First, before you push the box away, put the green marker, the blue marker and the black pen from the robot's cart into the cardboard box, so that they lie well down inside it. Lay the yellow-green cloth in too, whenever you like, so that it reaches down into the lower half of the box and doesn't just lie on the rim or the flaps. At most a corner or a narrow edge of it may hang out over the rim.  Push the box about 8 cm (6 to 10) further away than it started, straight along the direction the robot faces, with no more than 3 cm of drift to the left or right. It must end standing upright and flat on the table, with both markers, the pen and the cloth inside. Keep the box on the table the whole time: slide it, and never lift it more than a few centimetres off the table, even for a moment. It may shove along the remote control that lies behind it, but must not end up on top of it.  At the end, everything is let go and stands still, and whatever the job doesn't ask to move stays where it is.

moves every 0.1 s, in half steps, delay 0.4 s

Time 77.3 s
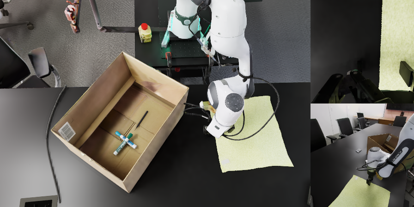C563 R569786356499600500600501508060e550636432

R501496503
R501496503
R501496503
R501496503
R501496503
R501496503
R500498504
R500498504
R501500506
R501500506
R501500506500500500460
R500498504500500500460
R501498503500500500460
R501500503500500500460
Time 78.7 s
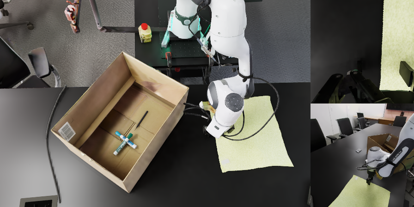C563 R568786355499600499600501508060e550636432

R501504503500500500462
R501504503500500500472
R499506502500500500482
R497506501500500500492
R498504499500500500494
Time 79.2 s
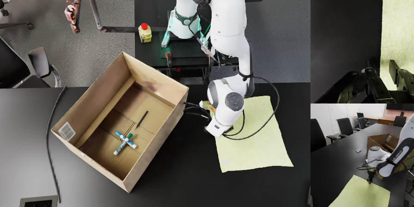C563 R568785356499600499600501508018e550635433

R498504499500500500494
R499504497500500500494
R499504497
R499504497
R499504497
R499504497
R499504497
R499504497
R499504497
R499504497
R499504497
R499502497
R499502497
R499502497
R499502497
R499502497
R499502497
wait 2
R498458496500504500494
R495416497498508499494
R491374499498512499494
R490338508500514500494
R489320521503514499494
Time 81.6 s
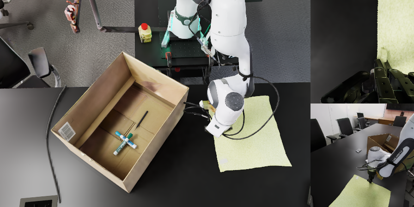C563 R568785356499600500600501508006e549633434

R494356532504512500494
R494360539503512499494
R492362542504514498494
R490350541504516498494
R488336540504518498494
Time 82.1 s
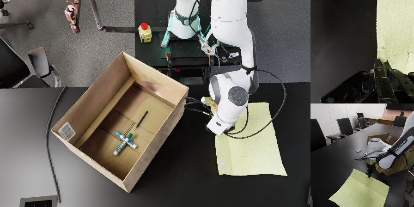C563 R567765350499600496600501502006e547625440

R488328540504520498494
R488328540502520497494
R490332541502520497494
R490336541502522497494
R490338541502522497494
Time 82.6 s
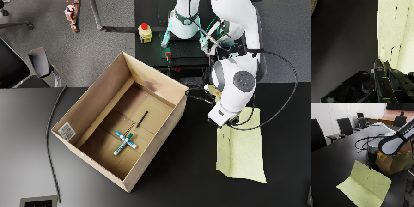C563 R563742350498600496600502493006e545613451

R491338537502522497494
R488338533500522496494
R488338530500520496494
R486340529500520496494
R486342529502522497494
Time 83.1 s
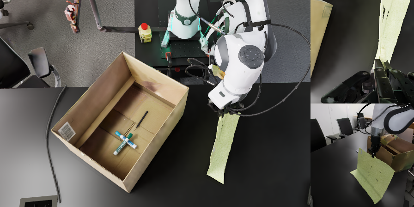C563 R559715352497600495598502480006e542604464

R484342528502522497494
R483344527502522497494
R481344526501520498494
R478346526501520498494
R477346525501520498494
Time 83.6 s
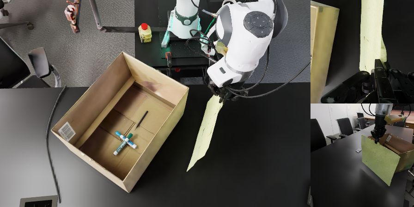C563 R554687352497600494594501467006e539600473

R472348525501522498494
R466350523499522497494
R455358521500522496494
R444364521500524496494
R429376521502524497494
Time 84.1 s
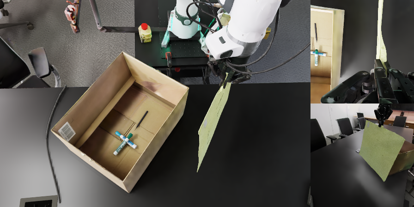C563 R547658353496600493588500453006e538598477

R420386517502524497494
R421410511502520497494
R426430507502518497494
R435448505502514497494
R437460505502512494494
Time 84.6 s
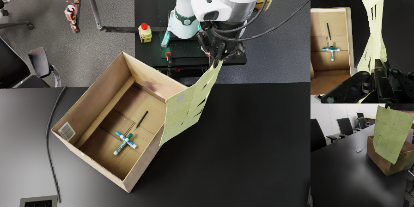C563 R533637355495600491580499440006e536598477

R436466506502510494494
R435468508502508494494
R434474510500508493494
R434478510501506491494
R439482510501504491494
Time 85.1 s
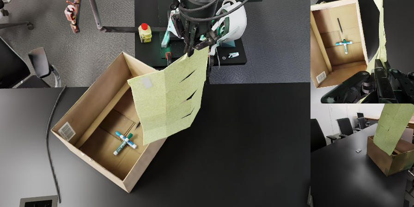C563 R515629354493599491572499430006e533600473

R437488509501504491494
R437494509500504493494
R438498508500502493494
R441508507498502492494
R440516504498502492494
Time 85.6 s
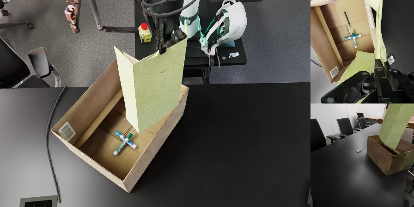C563 R497627355492599491565499424006e529602469

R442522501497502491494
R447534497495502492494
R453546496495500492494
R462552497495498492494
R474564500497496491494
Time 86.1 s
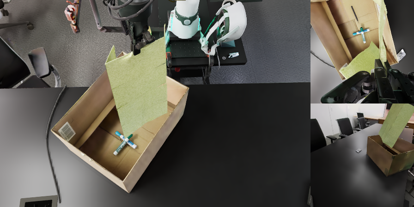C563 R480631357491599493559500420006e526603466

R482572502495494490494
R491574503495492490494
R500578504495492490494
R510580507495492490494
R516580508495494490494
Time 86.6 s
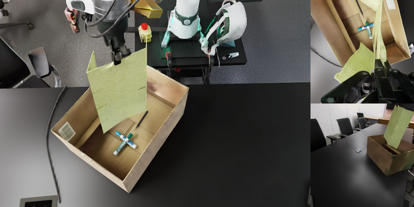C563 R468643356491599494557500418006e523604465

R522580510496494488494
R527580510496494488494
R528578511495494490494
R530578510495494490494
R531580511495494490494
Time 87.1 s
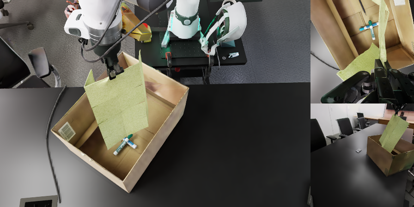C563 R463661355492600496557501418006e522605465

R532578509495494490494
R532580506495494490494
R534582503495494490494
R532582502497496491494
R531582501497496491494
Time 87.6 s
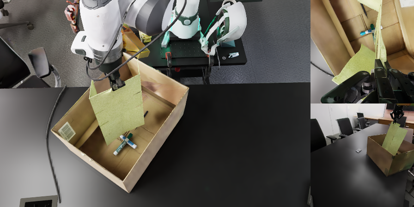C563 R463679356494600497557501418006e522605464

R532584499497496491494
R530580498495496490494
R530582498495496490494
R529584500497496491494
R529596502499496490494
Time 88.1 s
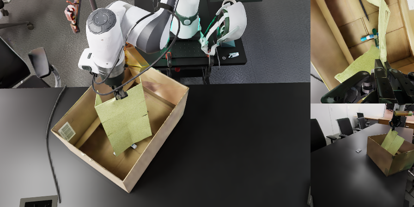C563 R463697357496600498557501418006e522606462

R531606503499496490494
R529606502499496490494
R525594497497496491494
R524584496497496491494
R524580496495498490494
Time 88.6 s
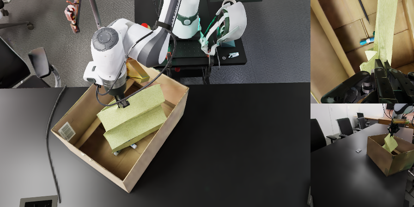C563 R464716357497600499558501419006e521610457

R524576496495498490494
R522578495495498492494
R522580495495498492494
R520580494495498492494
R520580494495498492494
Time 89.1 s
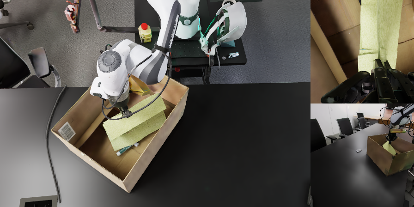C563 R464733357499600500558501419006e519615450

R519580493495498492494
R520574491495498492494
R519550489495498492494
R516538486495498492494
R518532488495498492494
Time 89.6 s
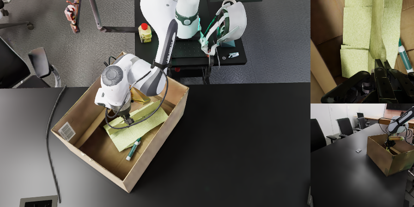C563 R465753358500600502558501419006e517622444

R519544493495498492494
R519550496497500493494
R518554498498500492494
R519558500500500493494
R517562504500498493494
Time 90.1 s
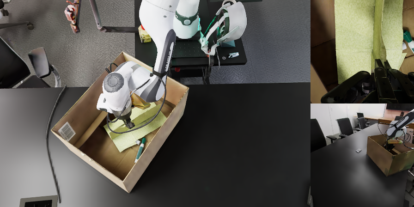C563 R465758357501600500559500419006e516626441

R515566507502498494494
R513570509502498494494
R514574511
R512574515
R511572516
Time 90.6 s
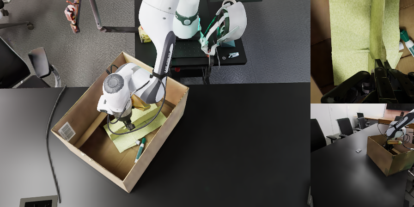C563 R465759355502600499559498419006e515627440

R509572520
R508572522503500495494
R505570525505500496494
R504570527505500496494
R503568528505500496494
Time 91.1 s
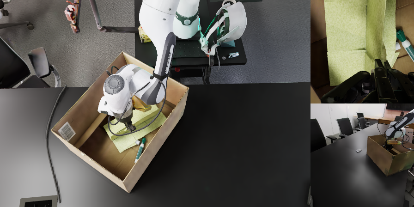C563 R466759353502600498559497419006e515627440

R503568528505500496494
R503568528505500496494
R502568530506498494494
R503568533508498495494
R503566533508500495494
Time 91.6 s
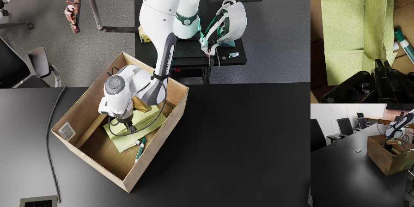C563 R467760353502600497559496419006e515628439

R502566534508500495494
R503564535508500495494
R504558534506500494494
R506536520
R510512507
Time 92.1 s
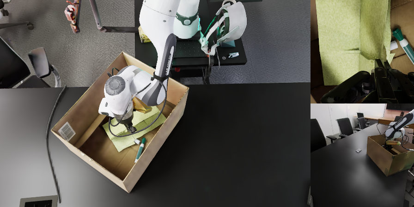C563 R466761352502600497559496419006e515629439

R516494498
R517486496
R513484499
R510484499
R507484500
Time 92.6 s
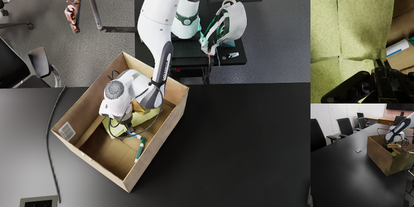C563 R465770357503600500559498419006e513632436

R507484500
R506484502
R504486500
R503490502
R502496501
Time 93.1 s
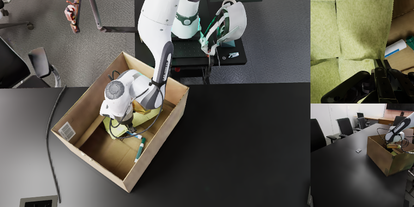C563 R466770356504600499559497419006e514632437

hold
hold
hold
hold
R500502500502500501540
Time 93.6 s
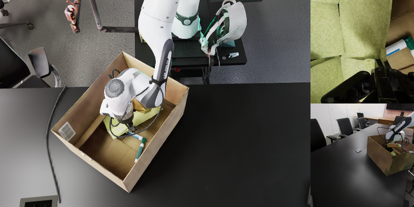C563 R467768357504600499559497419006e514631437

R500500500502500501540
R500498500502500501540
R497496498501500503538
R492470505499500502529
R490446512499500502520
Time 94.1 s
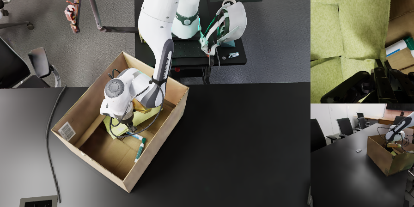C563 R468768357505600500559497419016e514631438

R486422525498496503510
R485406538498494503500
R484402551500488504500
R485404560498484506500
R487408565498480506500
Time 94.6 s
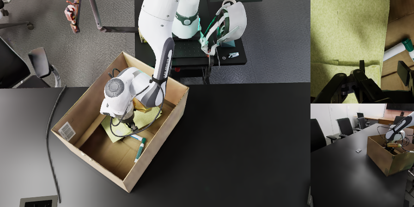C563 R468763358505600499559496419055e515627441

R487412568497476508500
R487416572496472507500
R486416574495470508500
R484418576495468508500
R482418576492466509500
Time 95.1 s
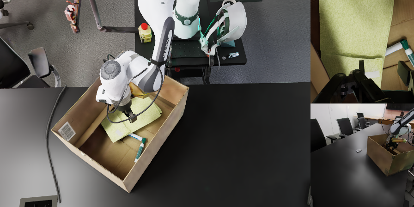C563 R466749365505600498566495425055e516617450

R482420576492462509500
R481422578492460509500
R480424580492460509500
R480426580489458510500
R480430582489458510500
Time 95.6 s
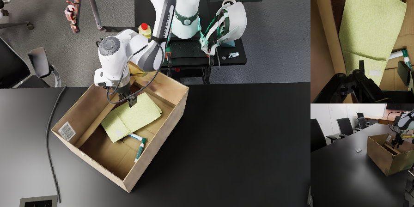C563 R465735377503600495579495439055e519606463

R481430585489458510500
R481434585489458510500
R480436587489458510500
R480440590491458511500
R479444591491458511500
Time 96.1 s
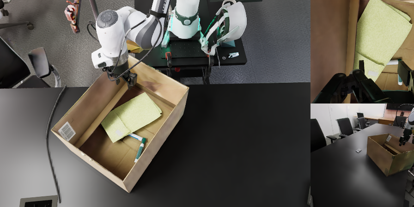C563 R463724391502599490592494461055e522599479

R481450592490460508500
R480454594490462508500
R479464596490464508500
R479472596491466511500
R480488594492468509500
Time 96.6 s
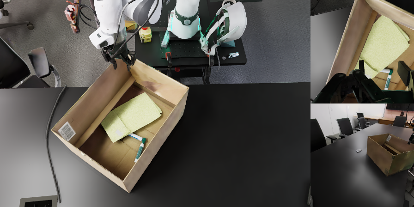C563 R462716406503599486599495487055e526596496

R481500592492470509500
R482520583492476509500
R480534575492478509500
R480552554492484509500
R476566534493488510500
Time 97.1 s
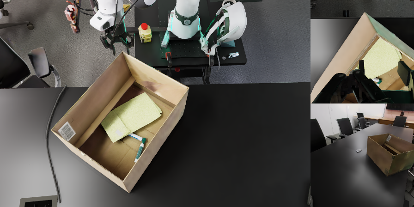C563 R460714424505598482600496508055e529595509

R476568504493494510500
R475566477496496509500
R473550454496498509500
R469534442498500511500
R463518436498500511500
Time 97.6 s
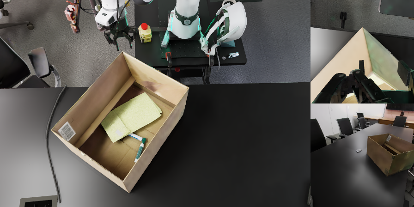C563 R462725436508598480598496519055e529596513

R459508431499500509500
R457500427499500509500
R456498424499500509500
R454498423500500512500
R456498421501500510500
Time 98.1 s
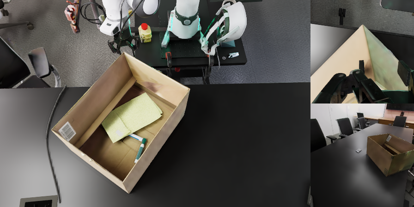C563 R465732429508597479598496520055e525595505

R456498421499500509500
R457496422498502511500
R458496428499500509500
R460496443499500509500
R460496451499502509500
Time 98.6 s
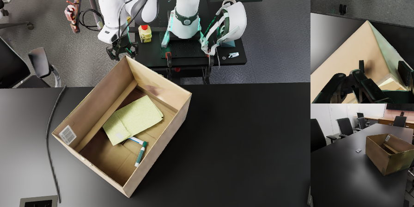C563 R463732420508598479598496520055e523596497

R463494455499502509500
R463494455499502509500
R464494453497502508500
R465494451497502508500
R467494452497502508500
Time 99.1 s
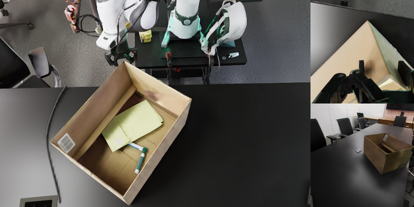C563 R462732413507598480598497520055e522596490

R467494459499502509500
R466494464499502509500
R468494468498502506500
R469494471498502506500
R469494471498502506500
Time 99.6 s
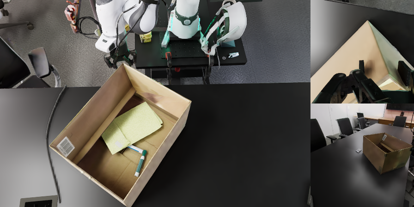C563 R462732410507598480598497520055e522597488

R469494471498502506500
R471494474498502506500
R479496481
R487498491
R492500497
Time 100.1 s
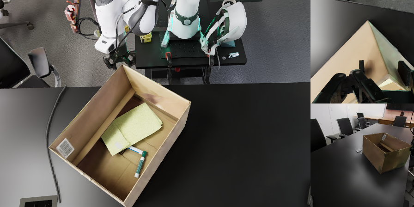C563 R461732409506598479598498520055e522597487

R496500502
R498500503
R500500504
R500500504
R501500506
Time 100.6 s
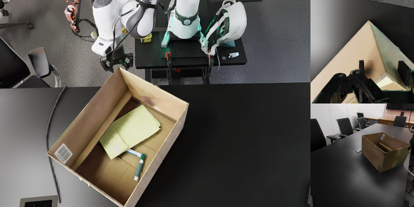C563 R458732406505598479598500520055e521598484

R501500506
R503500507
R503500507
R504500505
R504500505
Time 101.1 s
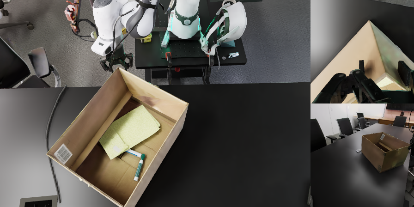C563 R458732406504598479598500519055e521598484

R505500503
R505498503
R503498502
R504498500
R504496500
R498486525500498500530
R494476551500498500530
R491452561500498500528
R493430562498500499519
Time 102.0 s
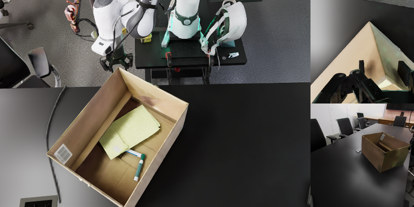C563 R457732406504598479598500519055e521597485

R500414555499500497509
R502404552
R506428539
R506456528
R507482519
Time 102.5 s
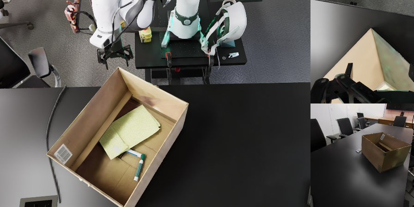C563 R455726414502598479598502519085e522596493

R506496516
R503500514
R501500513
R499498509
R497496505
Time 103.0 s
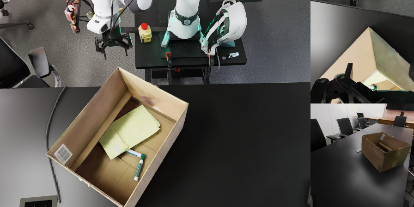C563 R455717417503597477598502519085e525595505

R497494501
R498494499
R498496496
R497496498
R498498499
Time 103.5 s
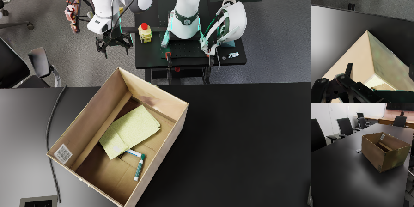C563 R456717419504598479598500519085e525595505

hold
hold
hold
hold
hold
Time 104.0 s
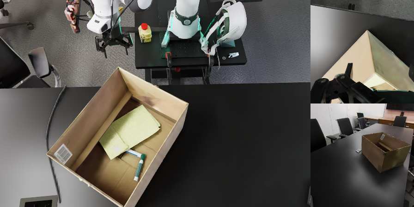C563 R455716419504598479598500519085e525595505

hold
hold
hold
hold
hold
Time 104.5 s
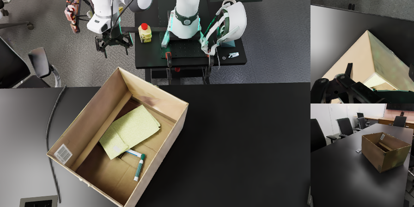C563 R455716419504598479598500519085e525595505

hold
hold
hold
